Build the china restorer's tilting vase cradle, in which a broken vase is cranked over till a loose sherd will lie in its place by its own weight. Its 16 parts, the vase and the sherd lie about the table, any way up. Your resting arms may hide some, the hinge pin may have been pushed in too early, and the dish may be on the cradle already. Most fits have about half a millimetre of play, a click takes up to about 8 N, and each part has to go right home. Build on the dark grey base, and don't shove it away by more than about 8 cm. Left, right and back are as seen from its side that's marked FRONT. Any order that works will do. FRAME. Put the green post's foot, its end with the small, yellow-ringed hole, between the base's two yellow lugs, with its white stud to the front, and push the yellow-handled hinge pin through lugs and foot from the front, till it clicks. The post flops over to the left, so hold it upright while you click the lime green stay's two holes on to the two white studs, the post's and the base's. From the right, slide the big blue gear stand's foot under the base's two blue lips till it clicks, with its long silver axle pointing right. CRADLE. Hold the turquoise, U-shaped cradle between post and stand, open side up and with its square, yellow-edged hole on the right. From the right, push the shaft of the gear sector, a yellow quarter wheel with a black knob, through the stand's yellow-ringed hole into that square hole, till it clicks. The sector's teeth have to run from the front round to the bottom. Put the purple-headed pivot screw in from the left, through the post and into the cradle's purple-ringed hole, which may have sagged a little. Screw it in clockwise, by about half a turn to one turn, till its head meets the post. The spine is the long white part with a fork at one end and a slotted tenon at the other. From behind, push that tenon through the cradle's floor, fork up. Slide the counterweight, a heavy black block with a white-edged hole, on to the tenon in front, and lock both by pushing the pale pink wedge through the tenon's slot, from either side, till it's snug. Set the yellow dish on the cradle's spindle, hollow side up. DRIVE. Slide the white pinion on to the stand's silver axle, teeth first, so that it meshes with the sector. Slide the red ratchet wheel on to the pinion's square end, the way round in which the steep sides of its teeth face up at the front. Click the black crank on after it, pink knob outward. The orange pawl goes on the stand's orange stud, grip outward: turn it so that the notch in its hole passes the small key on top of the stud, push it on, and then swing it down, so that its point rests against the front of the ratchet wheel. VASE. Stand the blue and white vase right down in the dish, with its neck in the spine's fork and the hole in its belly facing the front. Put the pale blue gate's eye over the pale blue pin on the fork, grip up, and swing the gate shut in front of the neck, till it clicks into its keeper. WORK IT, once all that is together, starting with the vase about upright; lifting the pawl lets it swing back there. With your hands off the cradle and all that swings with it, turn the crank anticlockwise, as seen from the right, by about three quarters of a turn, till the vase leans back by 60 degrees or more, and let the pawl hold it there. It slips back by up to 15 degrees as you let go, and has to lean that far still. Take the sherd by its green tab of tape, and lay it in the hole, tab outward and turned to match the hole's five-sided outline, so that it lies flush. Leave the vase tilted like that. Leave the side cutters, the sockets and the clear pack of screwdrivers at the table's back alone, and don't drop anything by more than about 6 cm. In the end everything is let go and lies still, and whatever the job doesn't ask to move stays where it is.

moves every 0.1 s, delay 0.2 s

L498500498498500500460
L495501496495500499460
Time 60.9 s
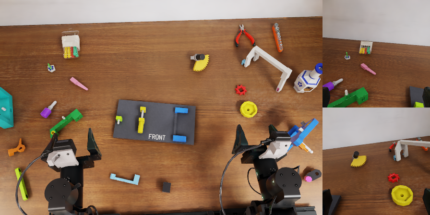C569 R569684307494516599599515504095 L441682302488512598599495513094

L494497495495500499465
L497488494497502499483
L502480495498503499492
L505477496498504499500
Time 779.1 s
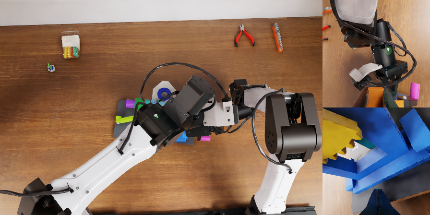C569 R530722317415549482524567570000 L539671311561571534510535407013

L502515481508508502490
L496510487507506502490
L492507491506504502490
L490505493505503501490
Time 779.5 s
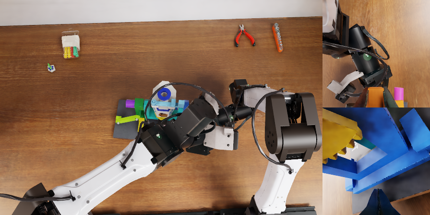C569 R530722317415549482524567570000 L541678302565569531498542409013

L492503495505502500490
L493503495504502500490
L494503495503502500490
L495502495503502500490
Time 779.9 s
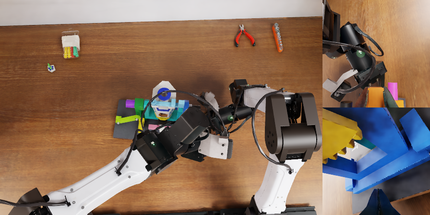C569 R530722317415549482524567570000 L539681300566568531494546412013

L495502495503502500490
L496501495
L498500497
L500498498
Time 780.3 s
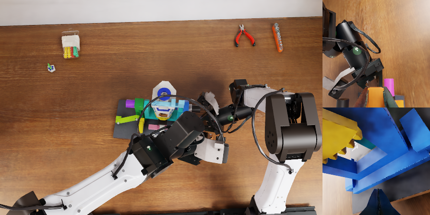C569 R530722317415549482524567570000 L537683298567568531492548413013

L500497499
L500498499
L500497500
L500498500
L500498500
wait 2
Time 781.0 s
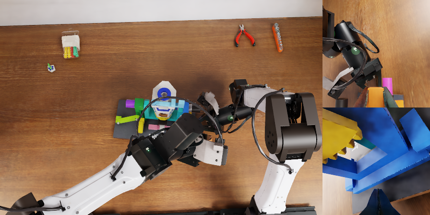C569 R530722317415549482524567570000 L537683297567567531491549413013

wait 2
R508495502
R517491504
R530477505500502499500
R539467503500504498500
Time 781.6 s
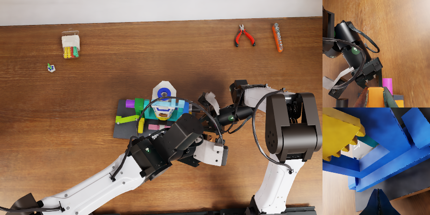C569 R531720316415548481524569568000 L537683297567567531491549413013

R535460493497507497536
R528452486496510495536
R518451478493512495520
R512457467487513495500
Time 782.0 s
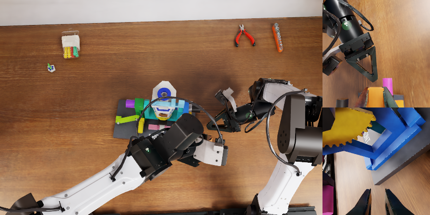C569 R542710315413546483530577556025 L537683297567567531491549413013

R503475470487511496500
R498489477490508497500
R495496483491505498500
R495498486493504498500
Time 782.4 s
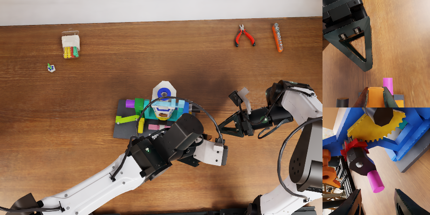C569 R546697308413547490539581545035 L537683297567567532491549413013

R494497488496503498500
R494495488497503498500
R493495489497503499500
R493496489497502499500
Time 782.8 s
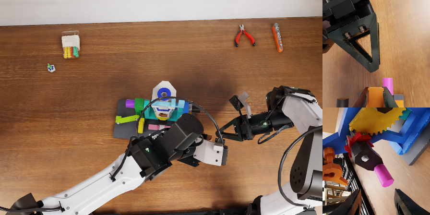C569 R545696304413548491542583536035 L537683297567567532491549413013

R493497492
R495498494
R496498495
R496498495
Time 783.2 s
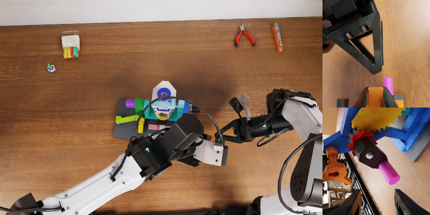C569 R544695303413548491544584532035 L537683297567567532491549413013

R496498495
R496498495
R497498496
R498499498
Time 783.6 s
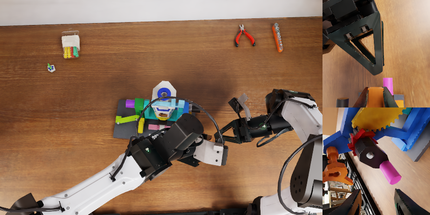C569 R544695302413549491544584531035 L537683297567567532491549413013

hold
hold
hold
hold
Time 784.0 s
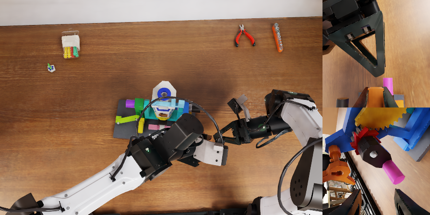C569 R543695301413549491544584532035 L537682297567567532491549413013

L498500502
L496499503
L495499503
L494499502
L494500502
L493501502
L494503501
L495504500
L495505499
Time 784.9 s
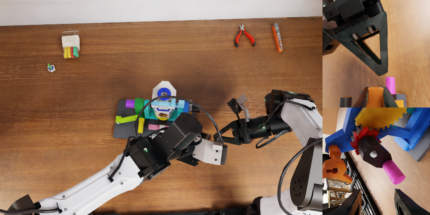C569 R543695301413549491544584532035 L536681298567566533492550414013

L495505499
L496504499
L498502498
L499501498
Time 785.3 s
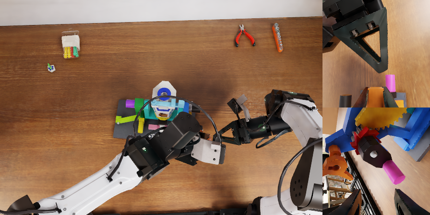C569 R543695301413549491544584532035 L535682298567567532492550414013

hold
hold
hold
hold
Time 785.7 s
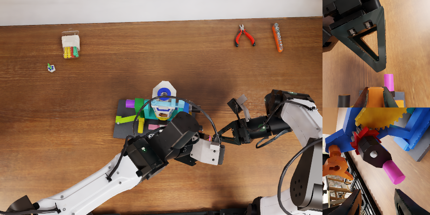C569 R543695301413549491544584532035 L535682298567567531491549414013

L499501501
L499502501500499499490
L499501501
hold
L501498502
L501498502
L501498502
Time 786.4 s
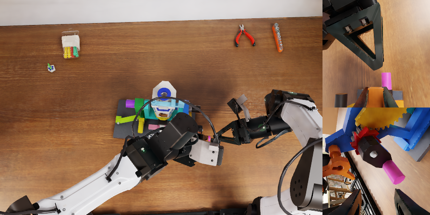C569 R543695301413549491544584532035 L534683297567568531491549413013

L501498502
L501499502
L500499502
hold
hold
